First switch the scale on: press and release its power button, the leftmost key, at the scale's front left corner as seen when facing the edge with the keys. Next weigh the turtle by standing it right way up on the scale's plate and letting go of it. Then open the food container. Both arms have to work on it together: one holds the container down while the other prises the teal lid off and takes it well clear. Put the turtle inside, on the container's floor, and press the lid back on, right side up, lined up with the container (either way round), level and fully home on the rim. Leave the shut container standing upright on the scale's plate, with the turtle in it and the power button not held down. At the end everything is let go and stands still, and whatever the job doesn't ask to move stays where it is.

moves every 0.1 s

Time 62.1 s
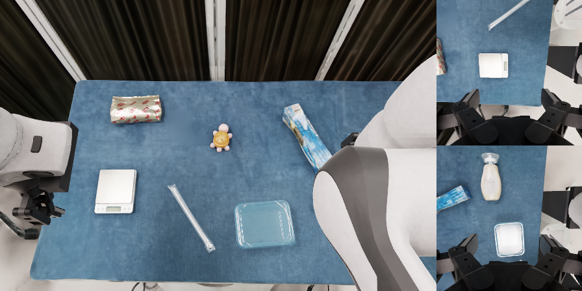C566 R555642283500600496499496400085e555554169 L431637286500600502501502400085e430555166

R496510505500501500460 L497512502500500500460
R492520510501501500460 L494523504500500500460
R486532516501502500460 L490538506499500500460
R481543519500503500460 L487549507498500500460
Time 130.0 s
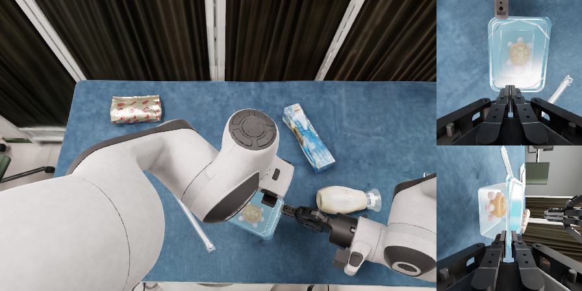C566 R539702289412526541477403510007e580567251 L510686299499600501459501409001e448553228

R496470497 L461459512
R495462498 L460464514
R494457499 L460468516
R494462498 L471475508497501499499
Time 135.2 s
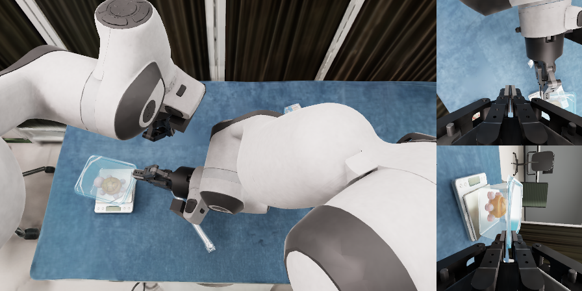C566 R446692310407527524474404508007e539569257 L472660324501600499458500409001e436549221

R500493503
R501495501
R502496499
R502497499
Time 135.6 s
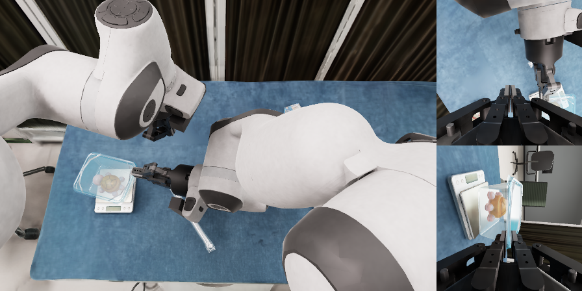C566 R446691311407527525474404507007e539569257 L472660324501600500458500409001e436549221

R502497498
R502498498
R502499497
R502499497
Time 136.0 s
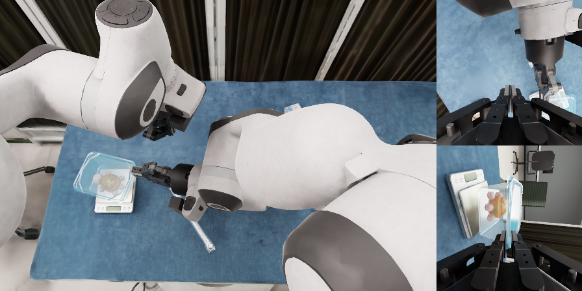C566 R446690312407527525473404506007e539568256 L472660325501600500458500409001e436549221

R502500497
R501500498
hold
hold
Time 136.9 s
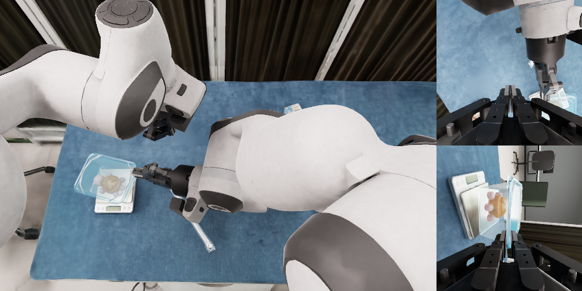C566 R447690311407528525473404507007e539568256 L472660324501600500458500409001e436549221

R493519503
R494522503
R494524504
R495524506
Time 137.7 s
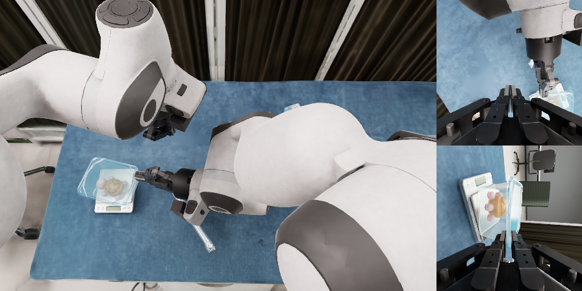C566 R447695310407528525473404509007e538571259 L472660324501600500458500409001e436549221

R495513505
R495513505502499500520
R495513505502499500520
R495513505502499500520
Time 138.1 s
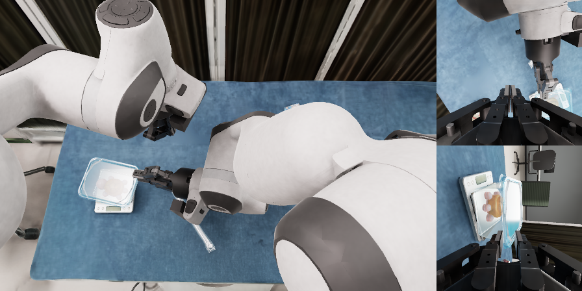C566 R446696311407528525473404508018e538572259 L472660324501600500458500409001e436549221

R496511503501500500509
R498507501
R499503500
R500498499
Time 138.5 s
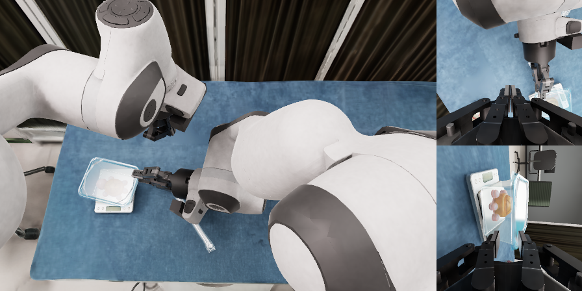C566 R445700312407528525473404507027e537575262 L472660324501600499458500409001e436549221

R501495499
R501495499
R501495498
R501495498
R509494496
R517492494
R524487492
R530482490
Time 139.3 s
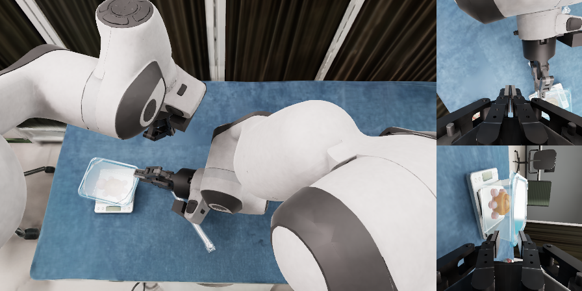C566 R447698312407528526473404507027e538573261 L472660324501600499458500409001e436549221

R534471488
R535462486
R531462486
R526465486498498500500
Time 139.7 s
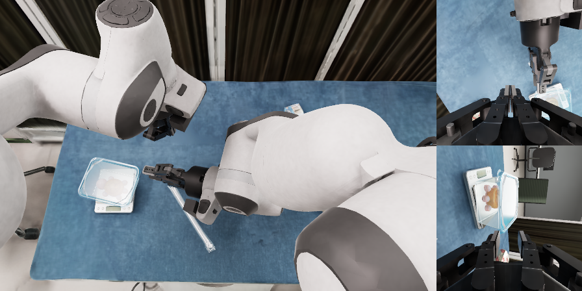C566 R455690311408527527473404506027e541567255 L472660324501600499458500409001e436549221

R518476487498497500500
R511487488497497500500
R507495489497497500500
R506500491497498501500
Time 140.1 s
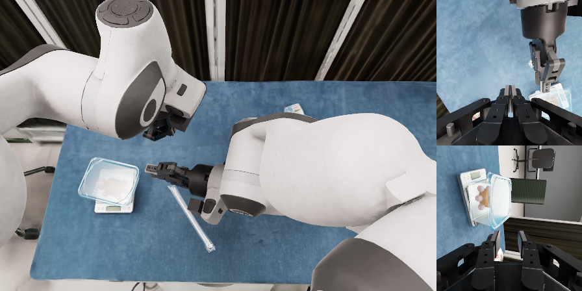C566 R457685310408527527473404505027e543562250 L472660324501600499458500409001e436549221

R505501492497498501500
R505501492497498501500
R505500494497499500500
R503499497
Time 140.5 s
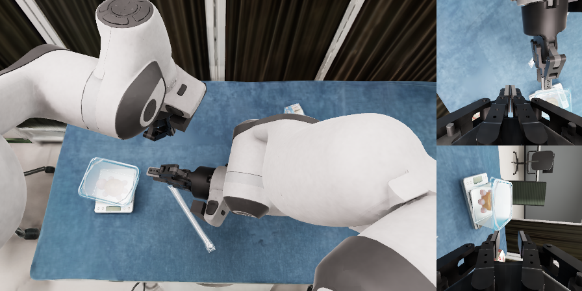C566 R459686308407528525473404507027e543562250 L472660324501600499458500409001e436549221

R501498498
R499497499
R499497499
R499498499
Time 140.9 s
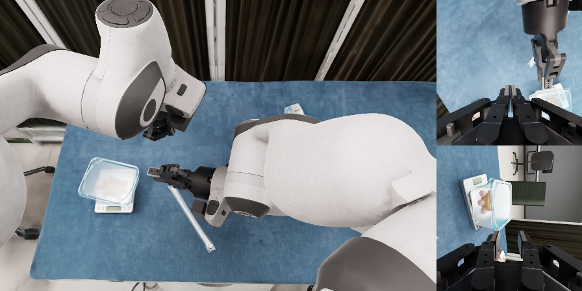C566 R459686308407528525474404508027e544562249 L472660324501600499458500409001e436549221

hold
hold
hold
R501502501
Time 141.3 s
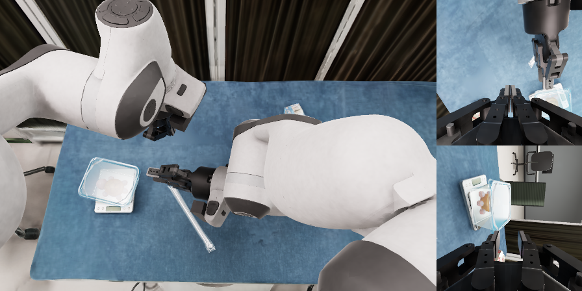C566 R459685308407527525474404507027e544562249 L472660324501600499458500409001e436549221

hold
hold
hold
hold
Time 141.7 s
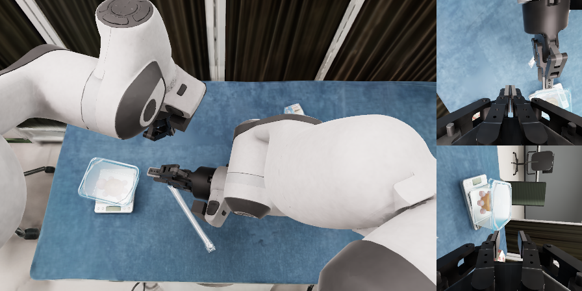C566 R459685308407528525473404508027e544562249 L472660324501600499458500409001e436549221

hold
hold
hold
hold
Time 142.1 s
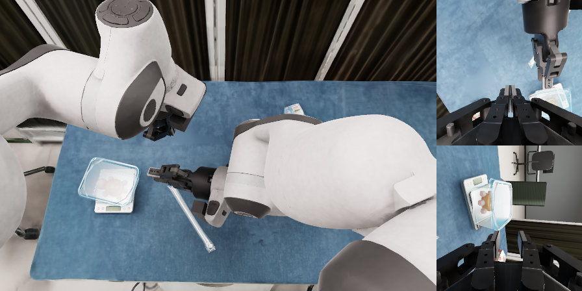C566 R459686308407528525473404508027e544562249 L472660324501600499458500409001e436549221

hold
hold
hold
hold
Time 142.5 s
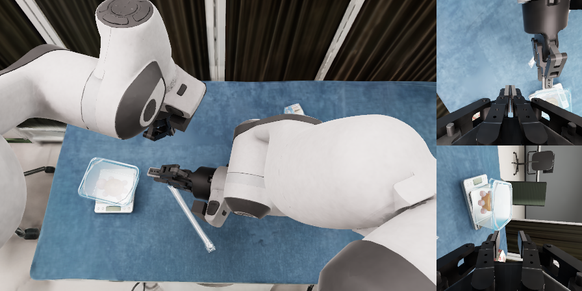C566 R459686308407528525473404508027e544562249 L472660324501600499458500409001e436549221

done
